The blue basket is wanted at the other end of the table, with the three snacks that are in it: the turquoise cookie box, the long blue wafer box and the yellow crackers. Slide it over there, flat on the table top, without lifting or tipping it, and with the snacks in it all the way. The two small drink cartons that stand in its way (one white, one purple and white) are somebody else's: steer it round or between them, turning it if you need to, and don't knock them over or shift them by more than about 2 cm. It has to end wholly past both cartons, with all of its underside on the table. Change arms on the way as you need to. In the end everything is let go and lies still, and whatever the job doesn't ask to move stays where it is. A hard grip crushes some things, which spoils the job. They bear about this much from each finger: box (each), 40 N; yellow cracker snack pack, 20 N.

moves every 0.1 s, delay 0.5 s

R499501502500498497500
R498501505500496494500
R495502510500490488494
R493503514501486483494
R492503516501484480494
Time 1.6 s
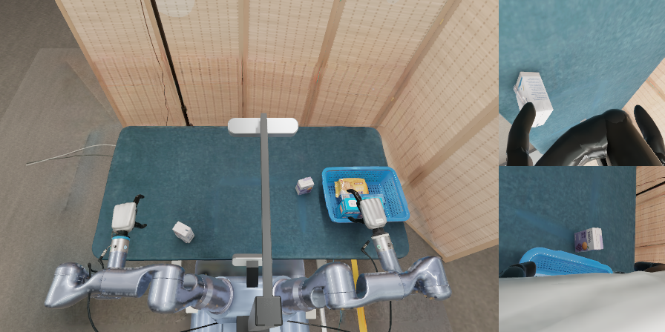C560 R600757354437563545487434574100e624702277 L399771352554572543489455589099e387698277

R492503516500484479500
R492503517500484478494
R492504517501483478500
R492505517501483479495
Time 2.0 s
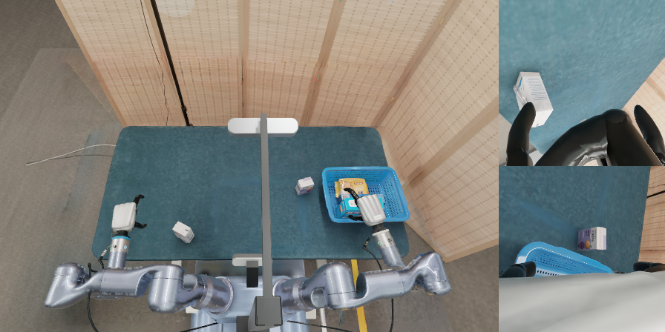C560 R599758357442572538468437571096e624699281 L399771352554572543489455589099e387698277

R492506516501484479500
R492508515501484479494
R493509515500483478500
R493510514500483478494
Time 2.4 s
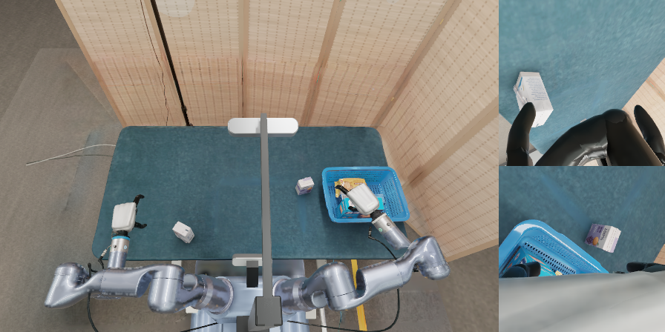C560 R597760364460588526436453560087e621693289 L399771352554572543489455589099e387698277

R493511514501483479500
R494514512501484479495
R494515511500484479500
R494515510500483478495
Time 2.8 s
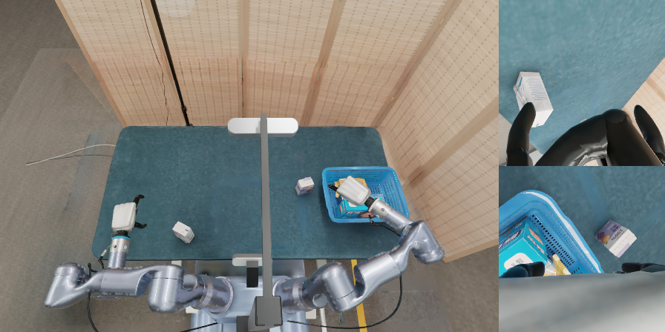C560 R594763370483597518413476543079e617689299 L399771352554572543489455589099e387698277

R494515510501483478500
R495514509501485481495
R497512508500487483500
R497510507500492489500
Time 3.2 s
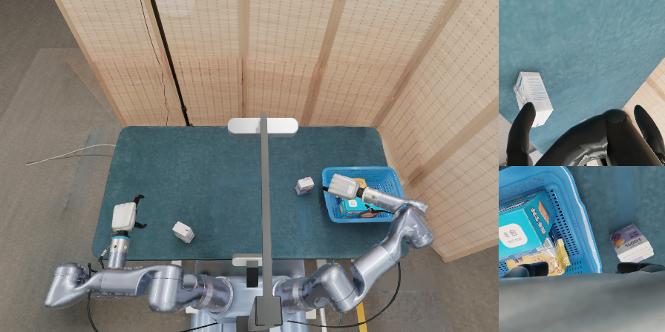C560 R592768375508598517402504521070e611686307 L399771352554572543489455589099e387698277

R496509507501496495500
R499507504
R500503501
hold
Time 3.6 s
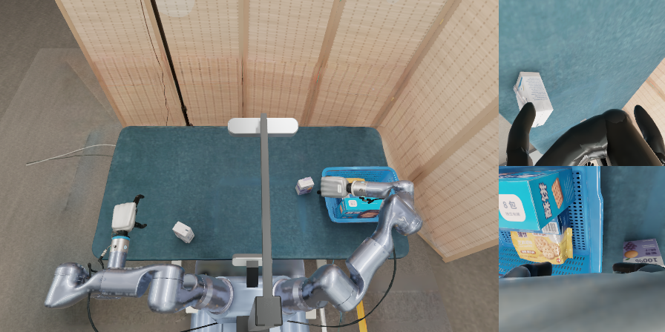C560 R591774379531593520405532500062e605684314 L399771352554572543489455589099e387698277

hold
R501506500
R502513501
R504523500
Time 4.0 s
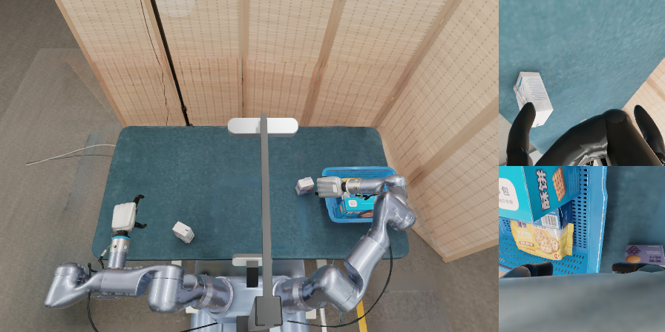C560 R589776380534591522407535497062e603684317 L399771352554572543489455589099e387698277

R505530500
R505532499
R504530500
R502522500499500501460
R500515499499500501460
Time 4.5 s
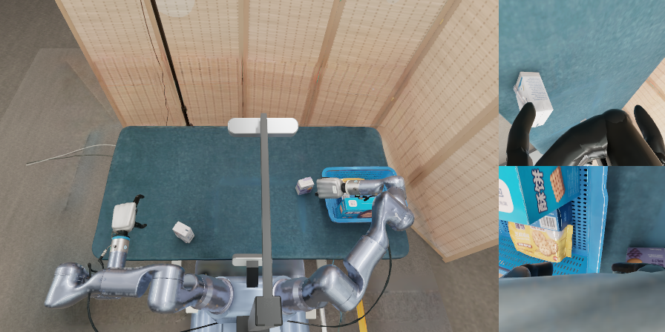C560 R591781381535591522407536497062e603689318 L399771352554572543489455589099e387698277

R500507499500500500468
R500502499500500500487
hold
hold
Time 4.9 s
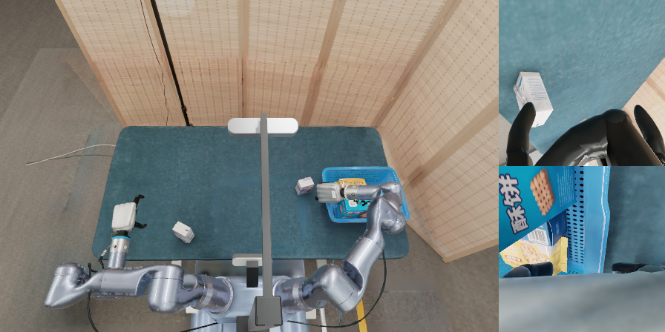C560 R593793381535591522407536497036e604699319 L399771352554572543489455589099e387698277

R501499493500497500500
R501499486500494500500
R502499469500488500500
R501499456500482500500
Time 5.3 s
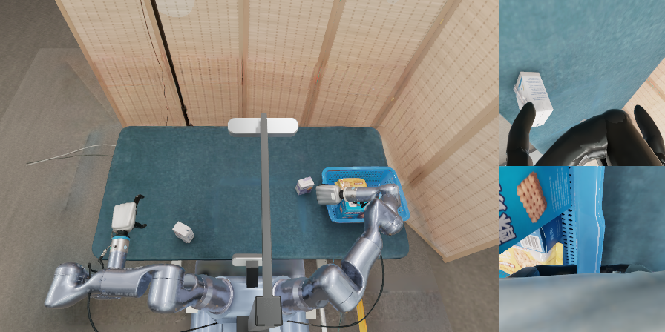C560 R593794381535591522407536497002e604702319 L399771352554572543489455589099e387698277

R494500449499482500500
R486500449499483500500
R475499452499487500500
R468500456499490500500
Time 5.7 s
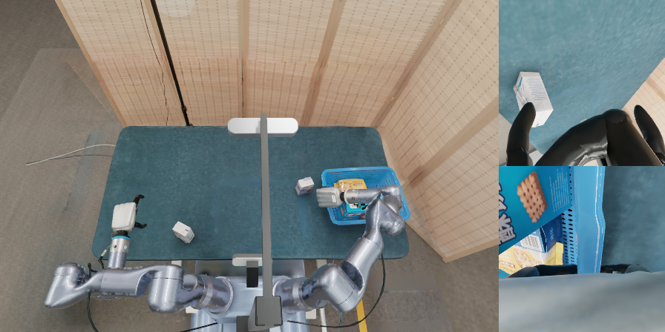C560 R592794375532591526408536488002e605700318 L399771352554572543489455589099e387698277

R460500463499494500500
R457500469499497499500
R457499476
R460500482500501500500
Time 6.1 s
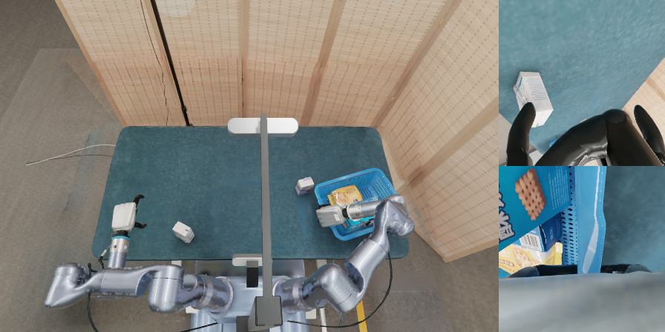C560 R586794355525591533413536466003e607692314 L399771352554572543489455589099e387698277

R473500491
R483500495
R493500499
R496500499
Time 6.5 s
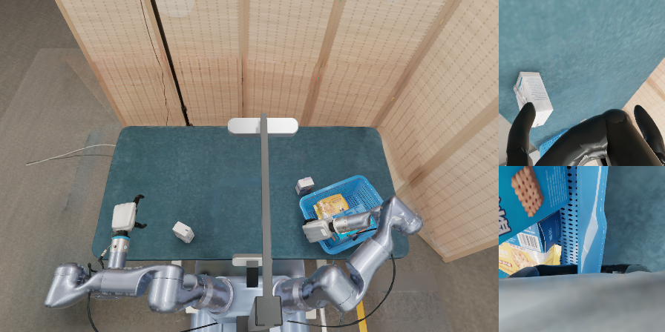C560 R568794342523592533415536461003e606684313 L399771352554572543489455589099e387698277

R498500499
R498500499
hold
hold
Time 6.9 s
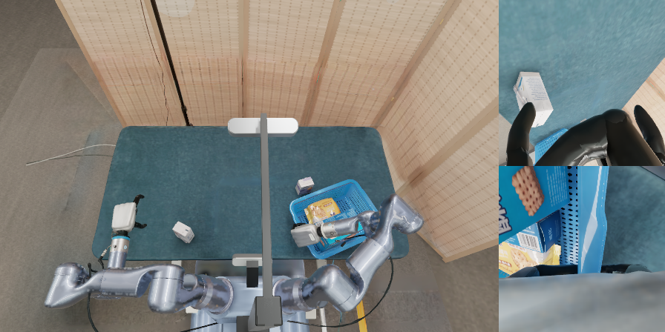C560 R560794339524591533415536462003e605681313 L399771352554572543489455589099e387698277

hold
hold
R492500499500501500500
R486500499500502500500
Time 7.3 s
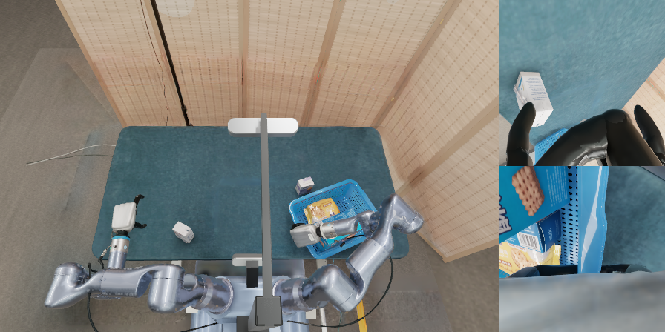C560 R560794339524591533415536462003e605681313 L399771352554572543489455589099e387698277

R472500498500504500500
R461500499500506500500
R454500499500507500500
R454500501500508500500
R454500503499509500500
R454500505499510500500
R454500508499510500500
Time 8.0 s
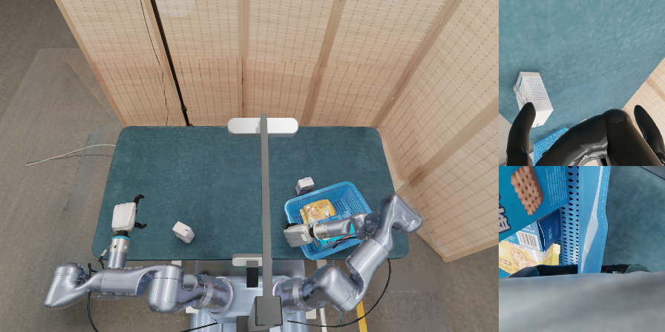C560 R549794339525591532413536466003e605683314 L399771352554572543489455589099e387698277

R455501510499511500500
R455501515500511500500
R456500517500511500500
R457500521500511500500
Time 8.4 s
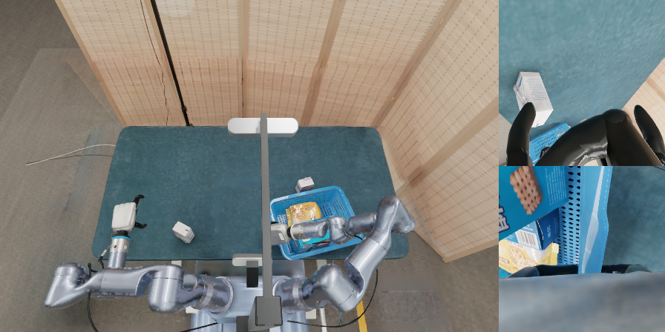C560 R529794341529591530410537476003e605697315 L399771352554572543489455589099e387698277

R458501523501511500500
R459501526501511500500
R460500527500511499500
R461500528500511499500
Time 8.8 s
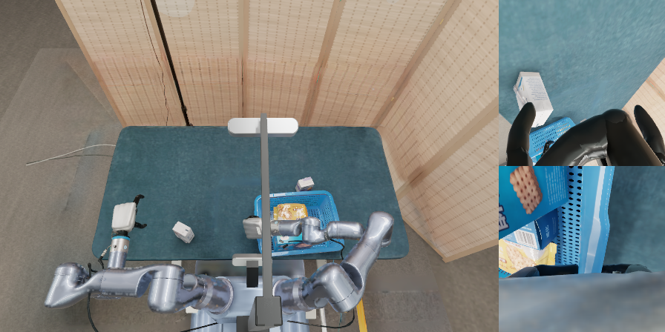C560 R511794347533592523407536491003e599722316 L399771352554572543489455589099e387698277

R462501529501510499500
R462501530501510500500
R463500530500510500500
R462500529500509500500e448478507
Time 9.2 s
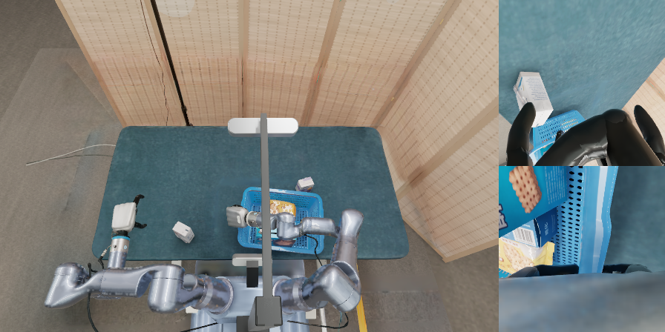C560 R495794359536592518407535507003e580731323 L399771352554572543489455589099e387698277

R462500528499509500500e446473504
R465500526500507500500
R469500522500506500500
R477500513500504500540
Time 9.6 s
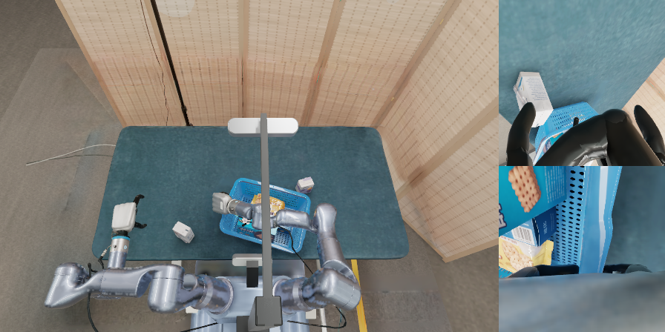C560 R481794372539591513409536521003e560730327 L399771352554572543489455589099e387698277

R484500506499502501540
R492500503499501501540e488491497
R498499502500501501524e496493500
R500498502501500500514
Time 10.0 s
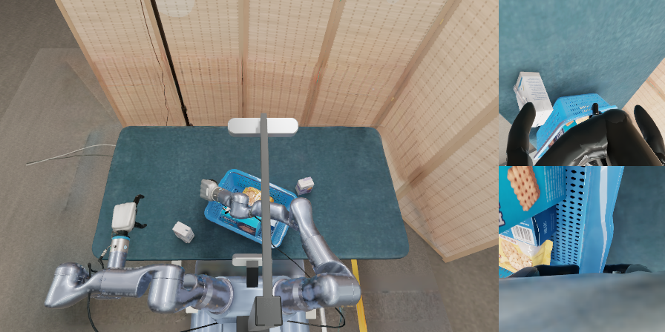C560 R468794385541591508412536532003e541723328 L399771352554572543489455589099e387698277

R501499503500500500505
R502499503
R501499502
hold
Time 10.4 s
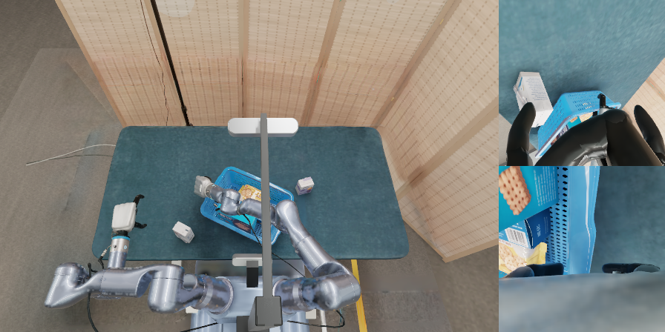C560 R464795386540591506413536533050e533720326 L399771352554572543489455589099e387698277

hold
hold
hold
hold
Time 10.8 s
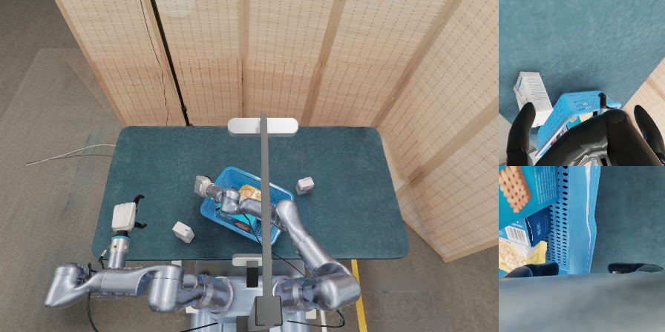C560 R464794386540591506413536533052e533720326 L399771352554572543489455589099e387698277

hold
R499490500 L501498504500502501500
R499480500 L502495507501503503500
R499459501 L505489517501508507500
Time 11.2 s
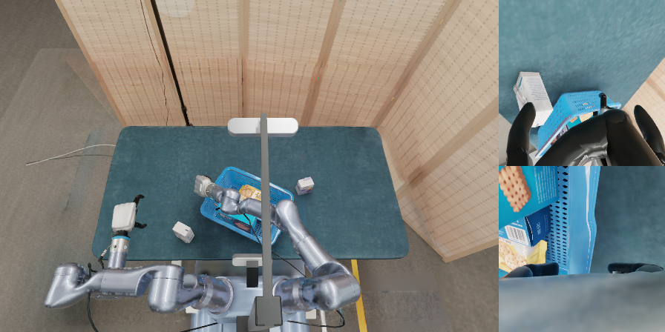C560 R464794387540591506413536533052e533719326 L399771352554572543489455589099e387698277

R500443500 L507484525502511509500
R512436498 L518479531503516513494
R525440492e533458518 L528480531503519515494
R551462493e553468518 L542484525503520516494
R568481494501502498500 L549489517503520517500
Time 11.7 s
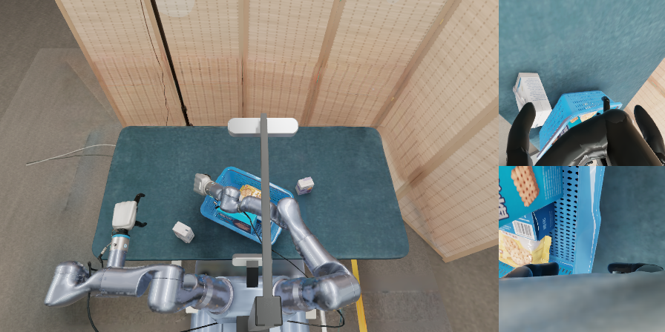C560 R464786386540591506413536533052e535714328 L400770355553574541496454589099e387696280

R577495495501504498500 L556493510503521516495
R575495495501504499500 L555496506503521516500
R575497494500504499500 L556498503502521516495
R574497495500504499500e566484484 L556498503503521516500
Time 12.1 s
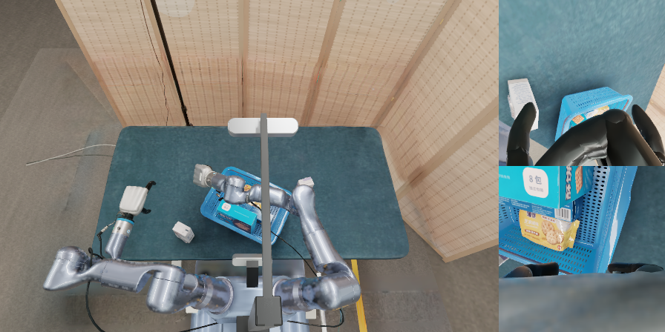C560 R472763382538592507412534532052e548702333 L410762366545583533527452583094e388690287

R573499493500504500500e565482476 L556499502503521516495
R573500493500504500500 L556500500502521516500
R573501492500504500500 L556500500503521517495
R572500492500504500500 L556500500503521517500
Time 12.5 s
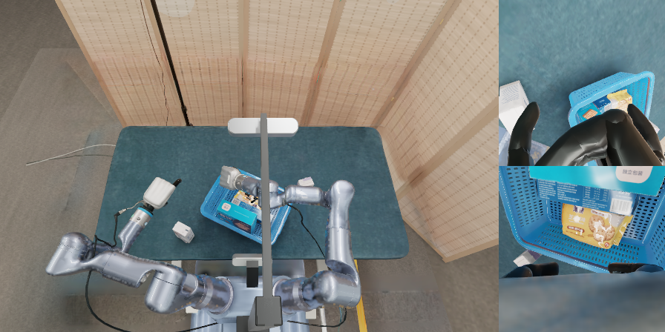C560 R502761378540591506414536536052e575697333 L433760368533591526561458568087e391685295

R572500491499504500500 L556500498503521516495
R572500491499505501500e538468441 L556500498503520517500
R571501490499505501500e525460440 L556501497503520517495
R572501489499504500500 L556501495503521516500
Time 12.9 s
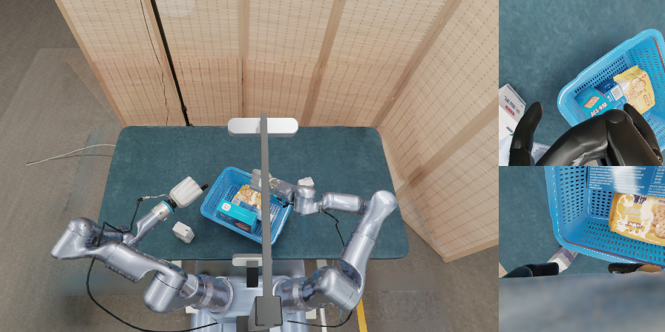C560 R531760374541591505415536539052e600691320 L455760368518596524586473543081e396680303

R572501489499506502500 L556502494503521517495
R572501488498508504500 L556503493503521517500
R565503486497508504500 L557503490503521517495
R555504485496507504500 L555504490504521517500
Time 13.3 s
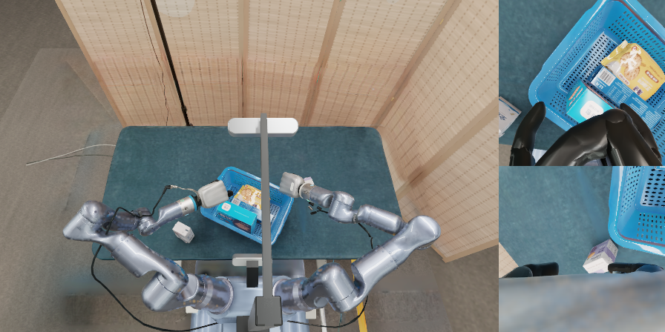C560 R559760369542591504417537542052e616684297 L478760366502596526599494515074e405674313

R535502491498503503500 L555505487503521517495
R522502494499502502500 L553507486504522518500
R508502496 L557510485505517513500
R502501498 L561513484505512509500
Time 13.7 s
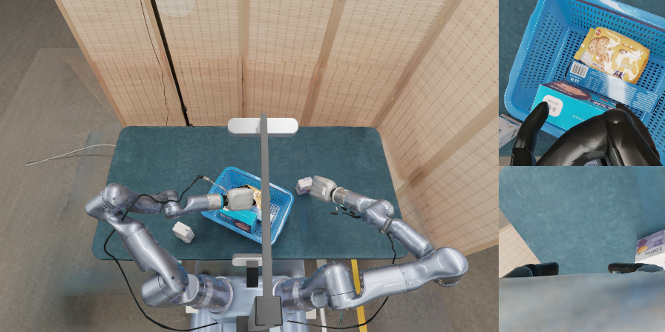C560 R588760365543590503419537546052e622683278 L500762362487594533597518487067e421669322

L553523483501505504500
L545528487
L524528492497498500500
L514518498e503533508
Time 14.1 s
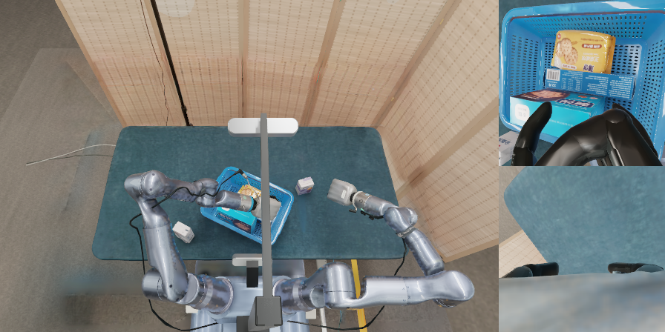C560 R599760362541591500420536548053e624690269 L523764356478588542585539463062e443667330

L505509501
L501503500
hold
hold
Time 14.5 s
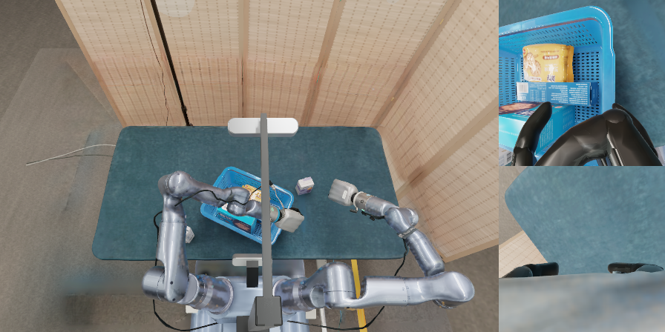C560 R599760362541591500420536548053e624690269 L540774350477587544581542460062e454679336

hold
L500506501
L499513501
L496524500
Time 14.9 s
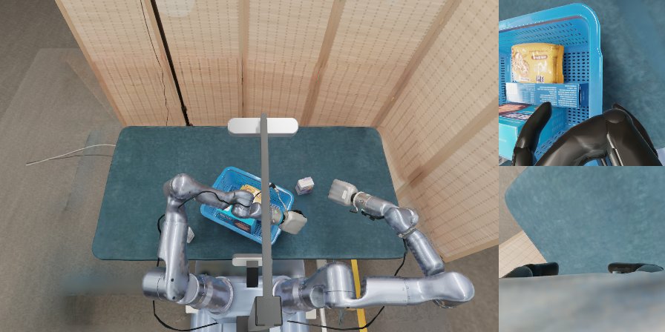C560 R598760362541591500420536548053e624690269 L541776350477587544581542460062e454687337

L495530501
L494532501
L494530501
L495523500500500500460
L497515500500500500460
L499507500500500500466
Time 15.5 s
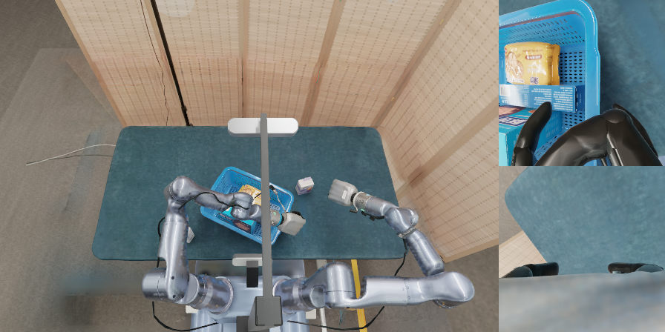C560 R598760362541591500420536548053e624690269 L540784351477587544581542460062e452694338

L500503500500500500484
hold
hold
L496501504499498500500
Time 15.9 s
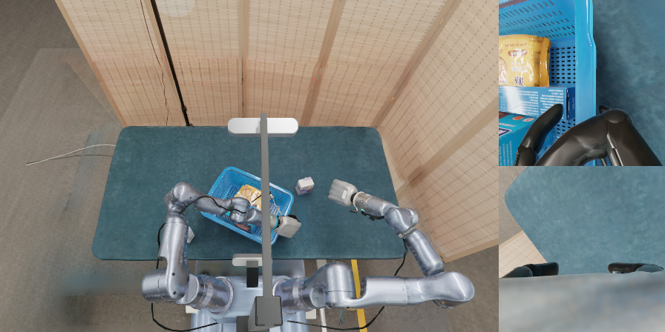C560 R598760362541591500420536548053e624690269 L539793351477587545581542460018e451703338

L492501510499497500500
L480501525500493501500
L470501538501489501500
L464501545501487501500
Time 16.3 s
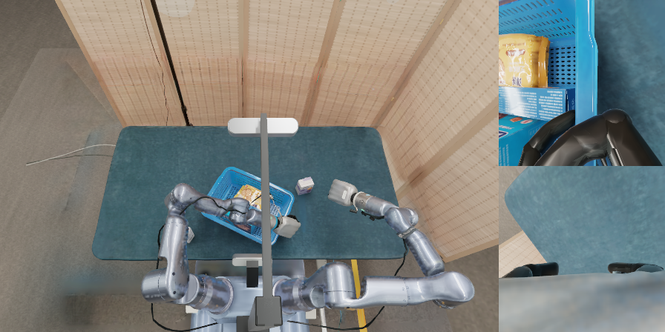C560 R598760362541591500420536548053e624690269 L538794352477586545582542460002e451703338

L462501544500487501500e493484500
L460501542500487502500
L458501541502488502500
L455501538501488501500
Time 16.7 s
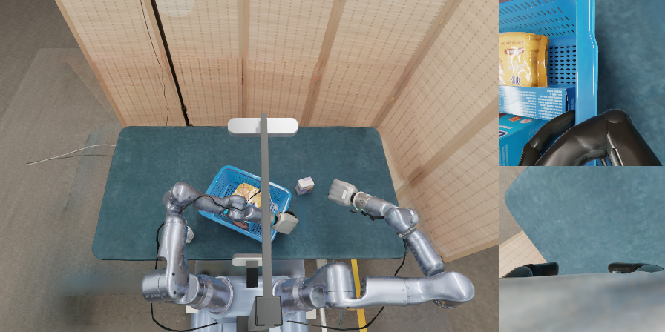C560 R598760362541591500420536548053e624690269 L533794359474587542585541467002e449701338

L453501535500488501500e492489499
L455501529501490502500
L459501522501492502500
L470501514500495501500
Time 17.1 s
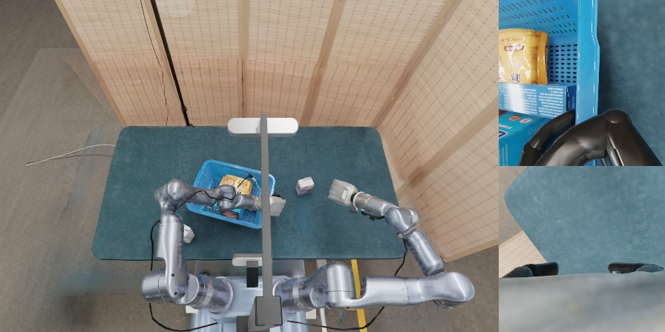C560 R598760362541591500420536548053e624690269 L520794376467587536589541482002e445696338

L477501510500496501500
L488501504
L493501502
L496501501
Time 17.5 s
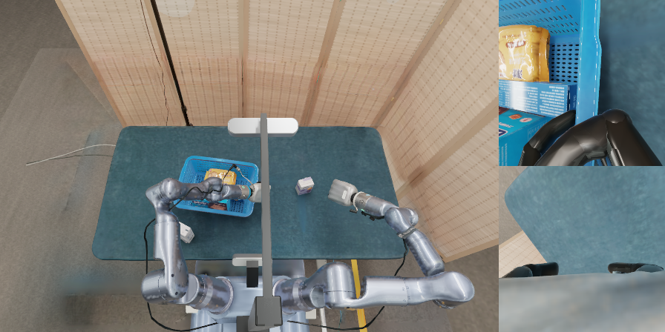C560 R598760362541591500420536548053e624690269 L504794388462587531591541495002e442693337

L496501501
L496501501
L496501501
L497501501
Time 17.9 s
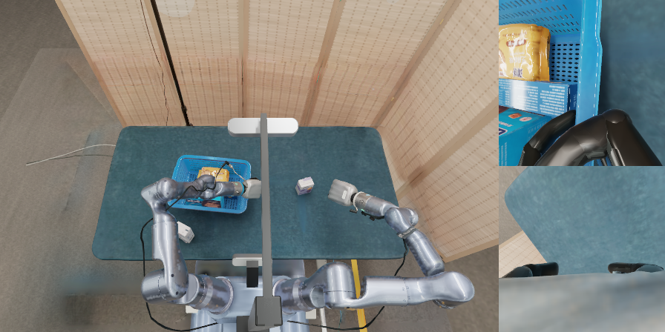C560 R598760362541591500420536548053e624690269 L500794390461587530591541497002e440692337

L497501501
L498501500
L498501500
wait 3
L494501505500498501500
L489501510500497501500
L474501519500493502500
L463501524500491502500
L452501522501492502500
L449501515501494502500
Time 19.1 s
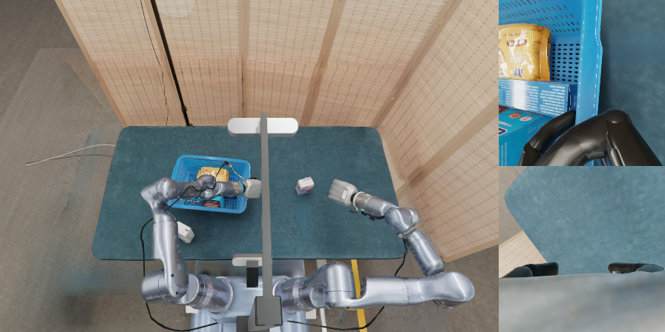C560 R598760362541591500420536548053e624690269 L499794391460587530591542499002e440692337

L447501508500495502500
L446501505499497502500
L446501501
L446501498500499502500
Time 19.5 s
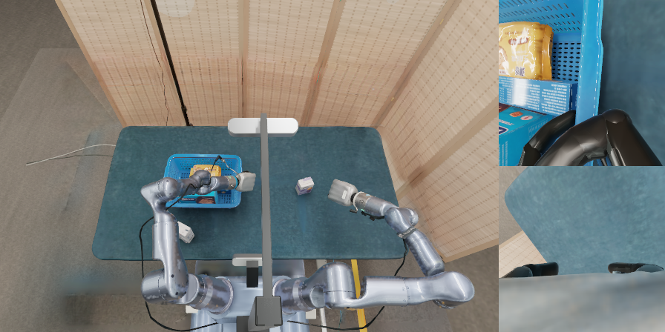C560 R598760362541591500420536548053e624690269 L486794400456586525590543509002e439691337

L447501495
L448501493
L447501491500502501500
L448501489499503501500
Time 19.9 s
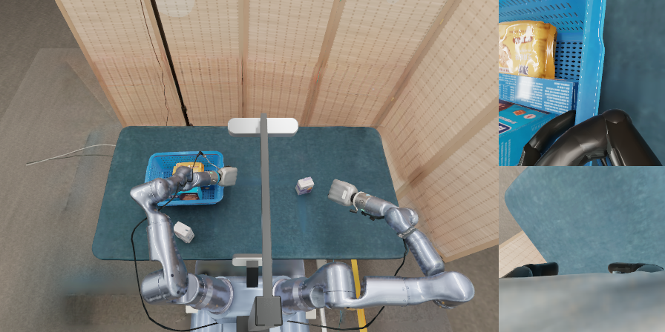C560 R598760362541591500420536548053e624690269 L465794404453585522588545514003e433690335

L449501488499503501500
L449501487499504502500
L456501487499504501500
L462501488500504501500
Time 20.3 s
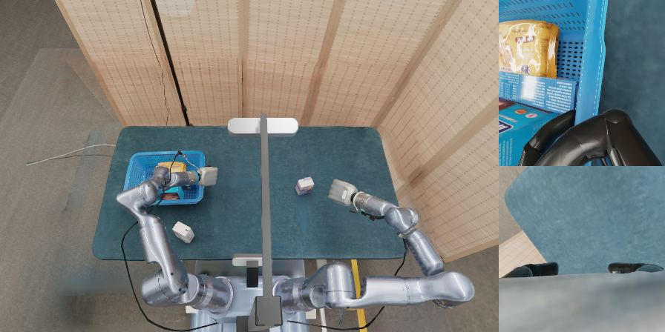C560 R598760362541591500420536548053e624690269 L443794403452585522588546515003e424692332

L476501491500504500500
L486501494
L497501497
L502501497
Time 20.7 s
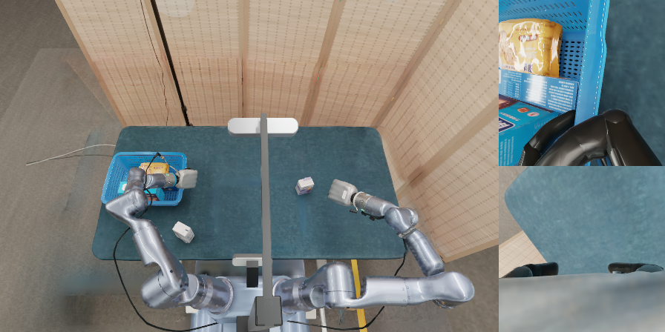C560 R598760362541591500420536548053e624690269 L421794400450584523587548512003e417696328

L504501498
L504501498
L504501498
L504501498
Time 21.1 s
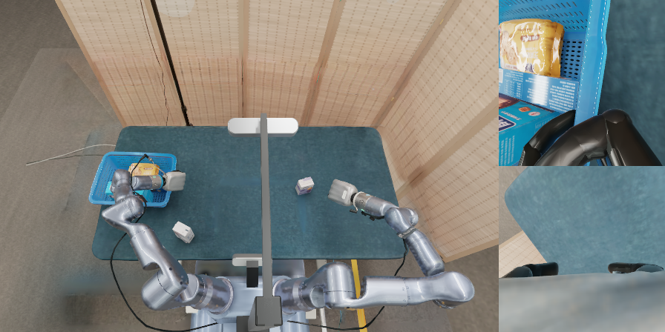C560 R598760362541591500420536548053e624690269 L413794398450583525587549510003e413701326

L504501498
L504501498
L503501498
L503501499
L503501499
L502501499
L502501499
L502500500
hold
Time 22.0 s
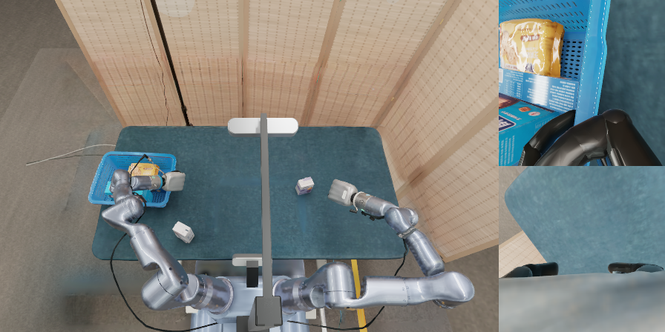C560 R598760362541591500420536548053e624690269 L413794398451583525587549509003e413701326

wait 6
L502500500499500500540
L502500500499500500540
L501500501500500500540
L498497504502499501524
L498497503501500501514
L498497502500499500506
hold
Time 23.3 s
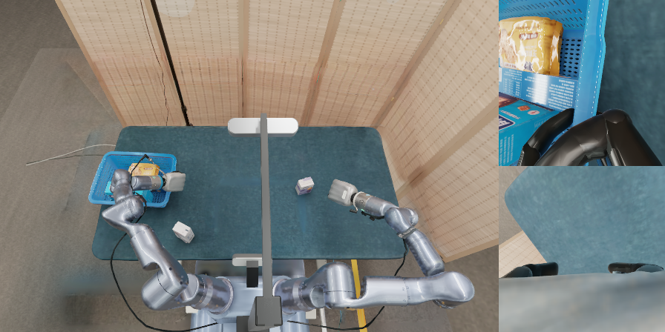C560 R598760362541591500420536548053e624690269 L414795397451584524587549507029e413701326

hold
hold
L501494501
L503488501
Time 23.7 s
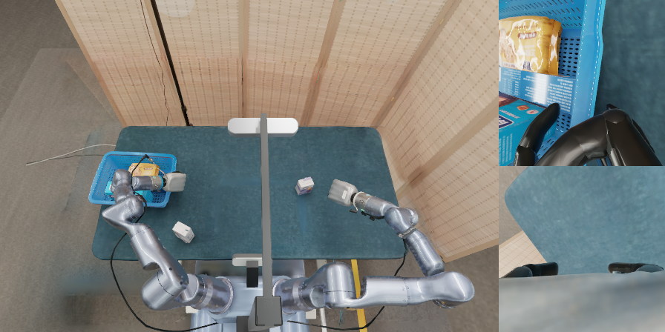C560 R598760362541591500420536548053e624690269 L414794398450583525587549508049e414701326

L506474500
L509464500
L512459495
L515461488
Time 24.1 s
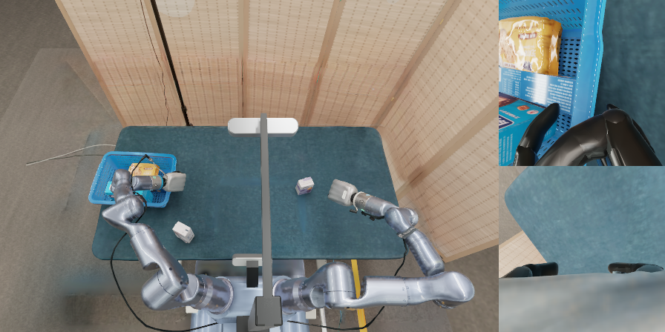C560 R598760362541591500420536548053e624690269 L414794397450583524587549508049e414698326

L517466481
L518470478
L514480482
L509487489
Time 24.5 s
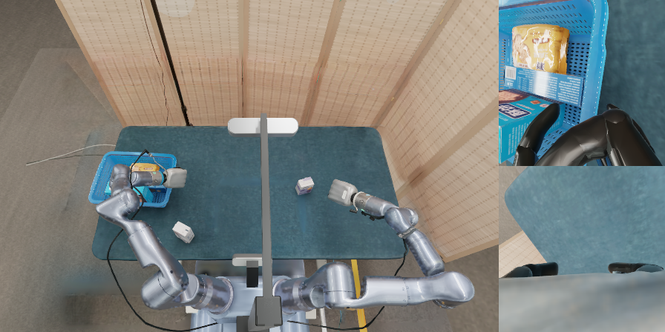C560 R598760362541591500420536548053e624690269 L418781397451583525587549509049e414685325

L503494495
L501498499
hold
hold
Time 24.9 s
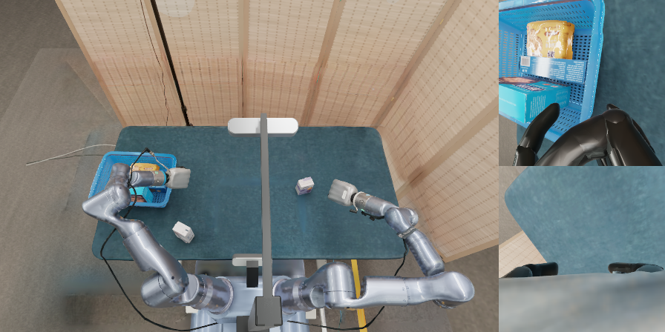C560 R598760362541591500420536548053e624690269 L424769388451583524587549508049e416670320

hold
hold
hold
hold
